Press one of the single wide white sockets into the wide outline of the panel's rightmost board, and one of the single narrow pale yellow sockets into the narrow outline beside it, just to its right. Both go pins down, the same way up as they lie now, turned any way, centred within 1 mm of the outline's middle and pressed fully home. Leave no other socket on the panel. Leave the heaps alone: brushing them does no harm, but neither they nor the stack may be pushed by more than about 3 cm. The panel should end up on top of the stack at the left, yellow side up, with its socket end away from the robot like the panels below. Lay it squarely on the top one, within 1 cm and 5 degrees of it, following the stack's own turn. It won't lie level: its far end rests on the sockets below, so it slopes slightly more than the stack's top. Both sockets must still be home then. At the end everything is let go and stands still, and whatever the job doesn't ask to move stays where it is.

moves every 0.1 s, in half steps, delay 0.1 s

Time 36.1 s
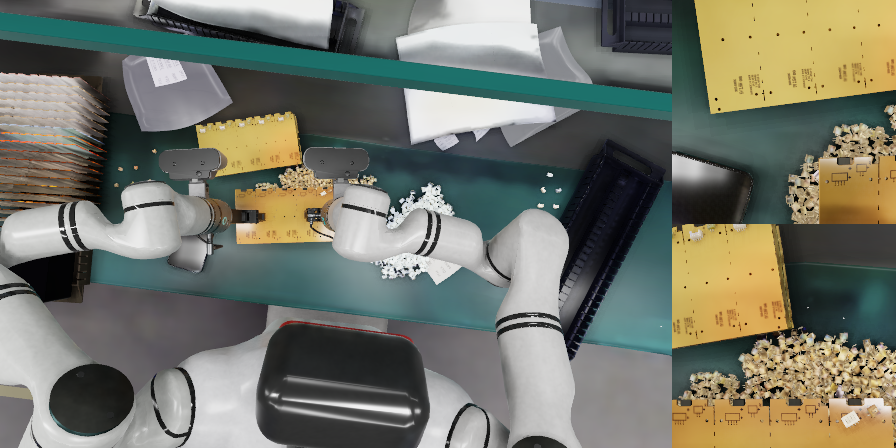C587 R490708269484598510599515504049e554635249 L452708267515599507599485502048e389617250

R441480555511492509500e469462521 L491482555511494494500
R445478550511492509500 L495484550509496493500
R446484549510492507500 L495488550509496493500
R441488555510492507500 L491492555512494492500
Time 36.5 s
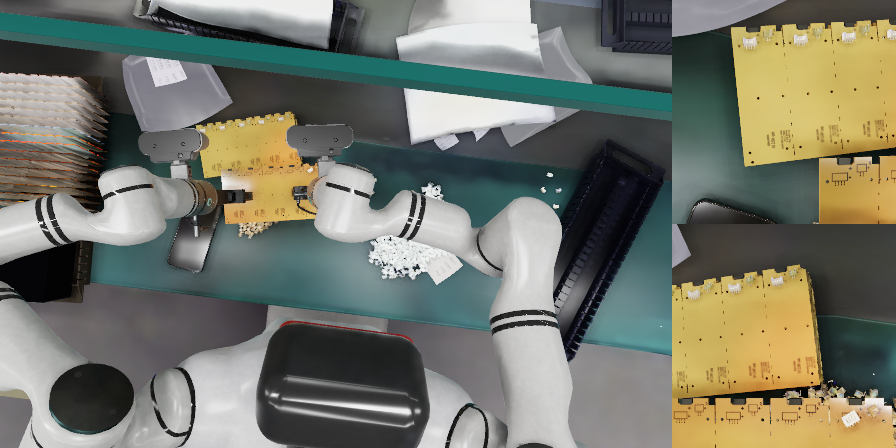C587 R484706281484597516598515510049e548630252 L446706278514598514599485504048e386614247

R443490545509492508500 L494492550511496494500e489504484
R443492545509494508500 L493494551511496494500
R442494553509492508500 L491498555511496494500
R445492546509492508500e463474506 L494498548509496493500
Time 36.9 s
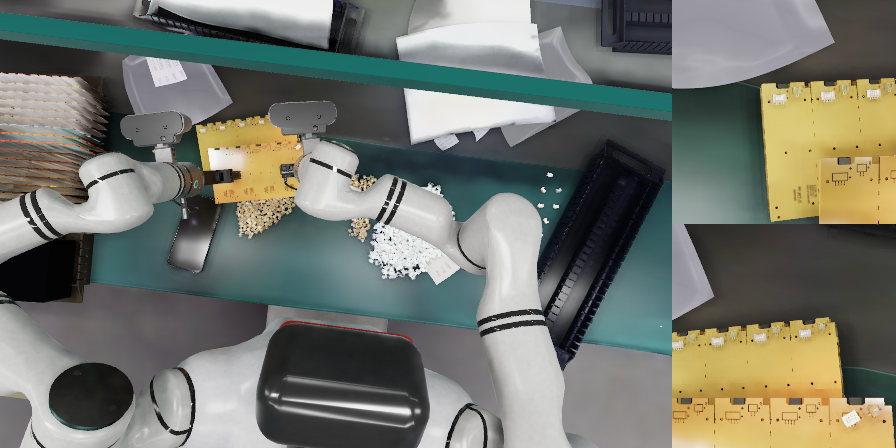C587 R478706293482596522598515515049e541627253 L440706288514597522599485507048e385614245

R444496543509494508500e458474501 L494500550509496493500
R444496550510492507500 L494502554511496494500
R453496528506494507500 L504500537507498494500
R460500511502496505500 L510504522504500495500
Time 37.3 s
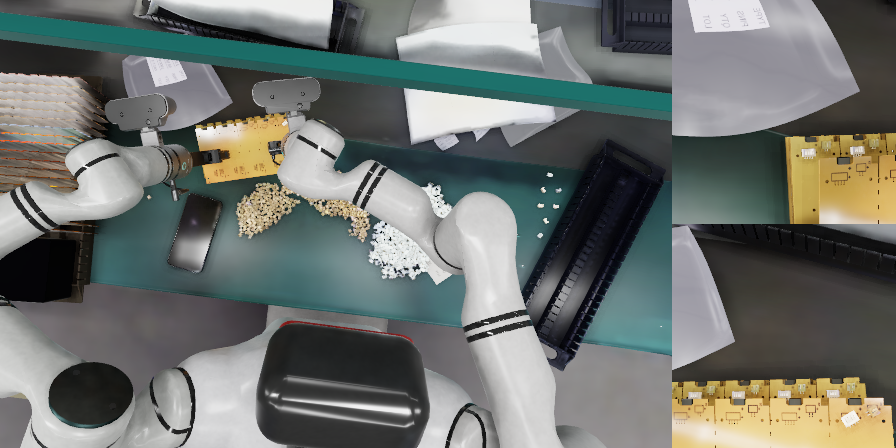C587 R473707303481594527597515519049e533623253 L435707297513595527598484509048e384615244

R464506513502496505500 L512508523505498493500
R465510506501496507500 L514512517503500493500
R469514497501498507500 L518516508502502494500
R478512495499498506500 L518514504502502494500
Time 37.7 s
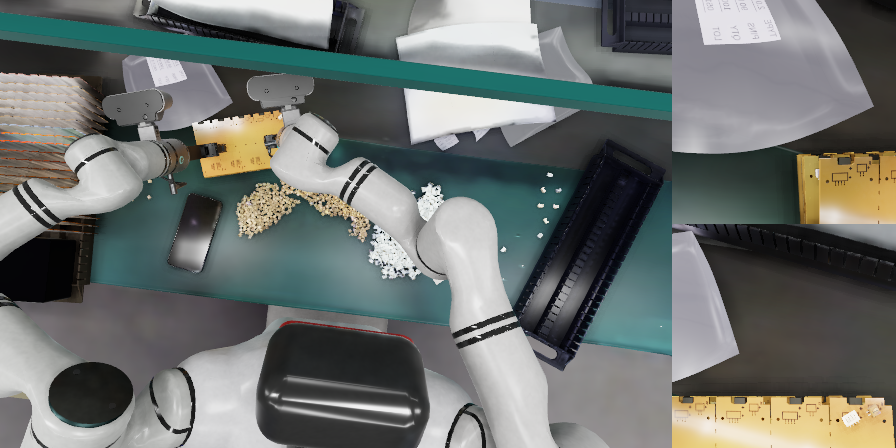C587 R471710305481594528597514519049e529623251 L433711299512595529598485509048e384616244

R483510499499496506500 L515512505501502494500
R487510501499498506500e503496503 L510510507501502494500
R490510498e503494503 L507510503
R490500502 L508506501e499514493
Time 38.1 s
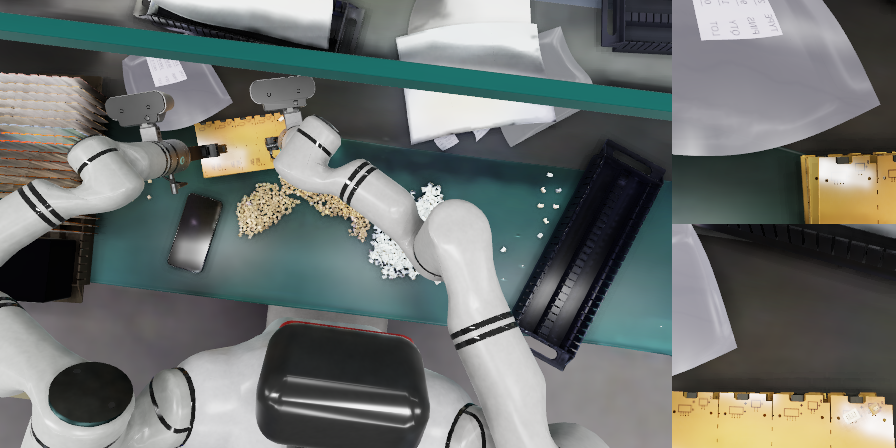C587 R471713305479594527597516521049e529624251 L433713300514595529598483509048e384618243

R497498503 L504502502e497510492
R502498501 L497500501
R507498503 L492500499
R510498507 L487502499
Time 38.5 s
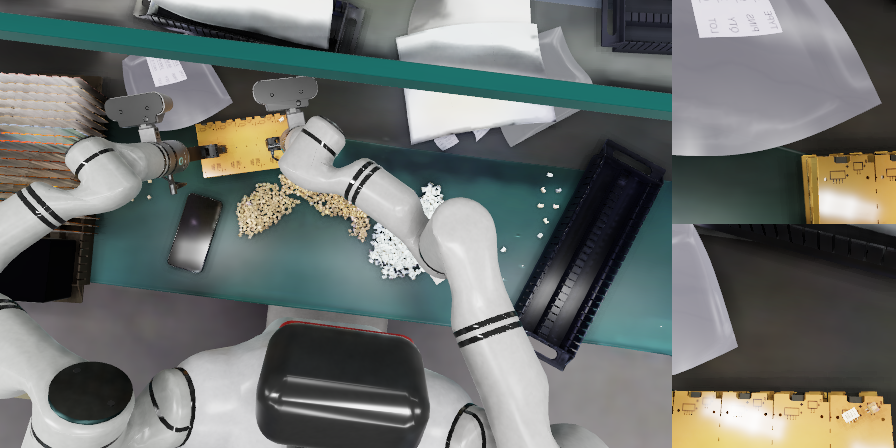C587 R471713305477594527596517521048e531624252 L433714300516594529598481508047e384619242

R510500507 L489502500
R505500504 L495498502
L498498504
hold
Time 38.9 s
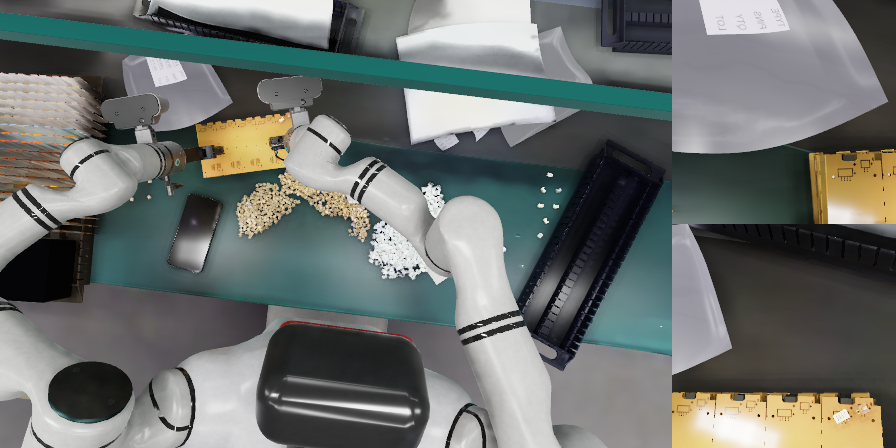C587 R473713306477594527596517521047e533624252 L431714300516594529598481508047e383618241

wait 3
R502492501 L497492501
R504484500 L496486500
R512472492 L494472489
R516462483 L493460477
R519454471 L492454464
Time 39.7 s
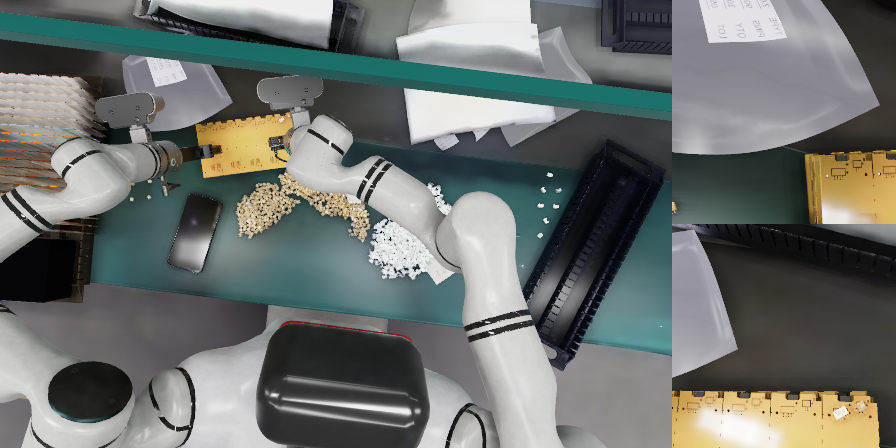C587 R473708303477593527596518521047e537622254 L431708298516594529598481508047e381615239

R520452463 L492452453
R517462470 L493466460
R515474480 L490478472
R508488491 L494488484
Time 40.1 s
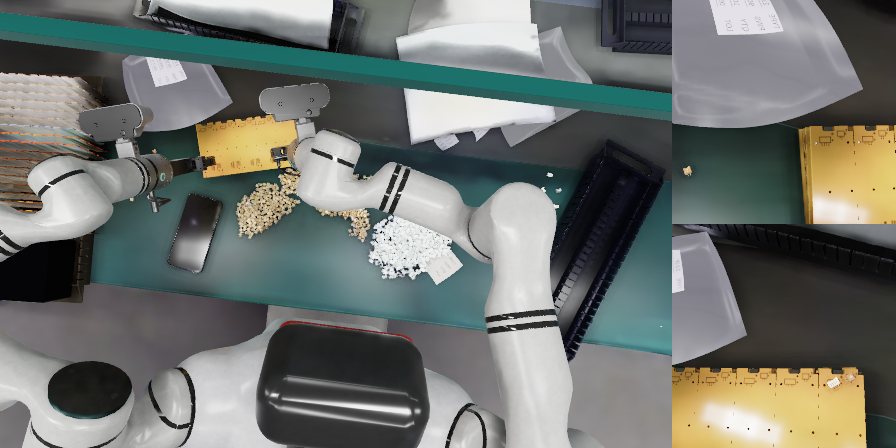C587 R476700297477593527596518521047e544619256 L431700290516594529598481508047e378609235

R504498500e503488503 L496498494
hold
R497496501
hold
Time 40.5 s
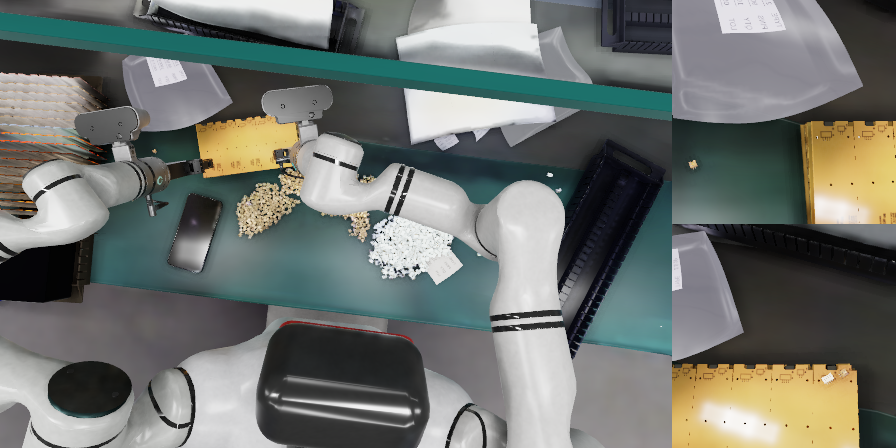C587 R477700297477594527596517521047e545617256 L430700290516594529598481508047e378607235

hold
hold
hold
hold
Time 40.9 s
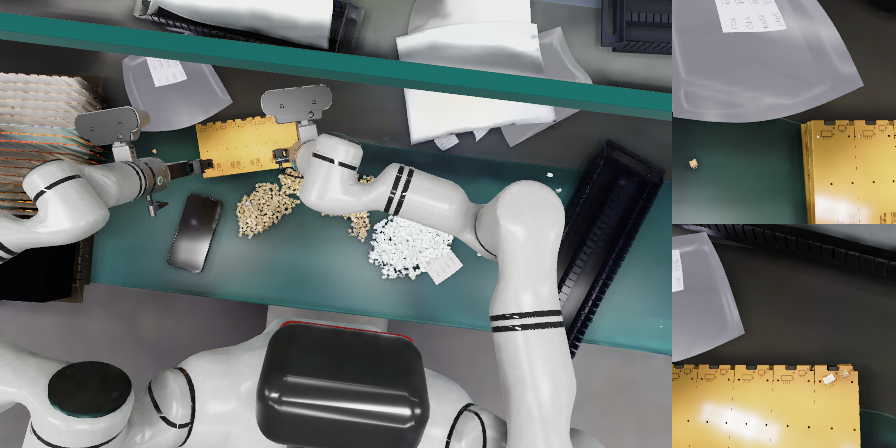C587 R476699297477594527596517521047e545617257 L430700290516594529598481508047e378607235

hold
hold
hold
hold
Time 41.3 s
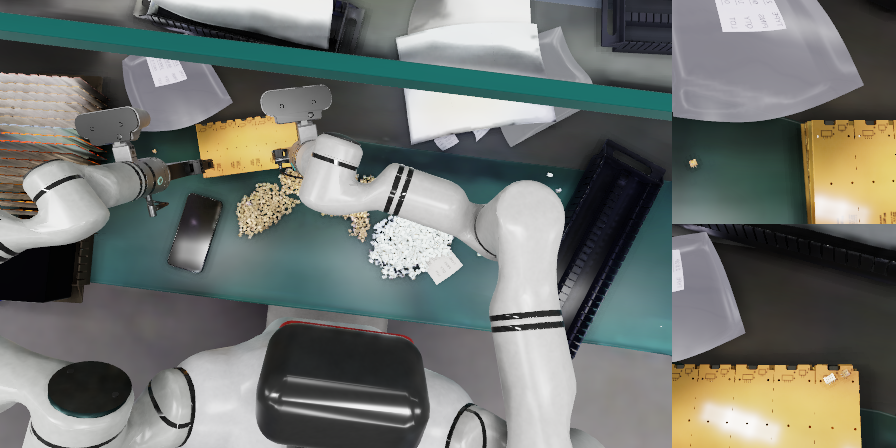C587 R476699296477594527596517521047e545617257 L430700290516594529598481508047e378608235

hold
hold
hold
hold
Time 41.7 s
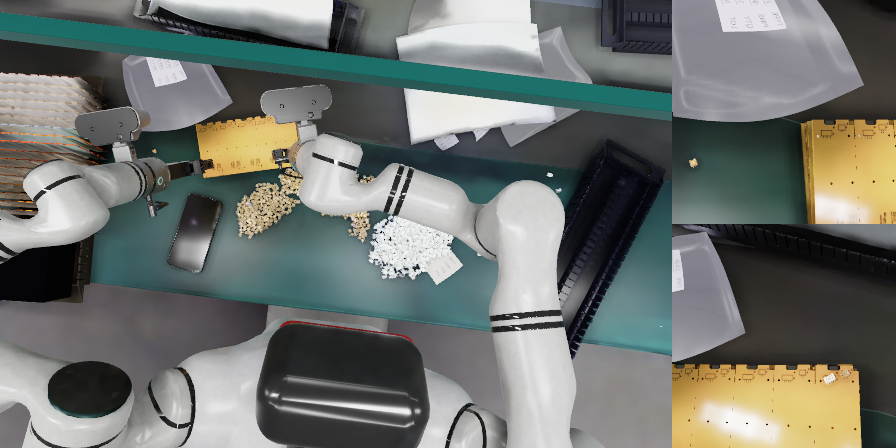C587 R476699296477594527596517521047e545617257 L430700290516594529598481508047e378608235

done
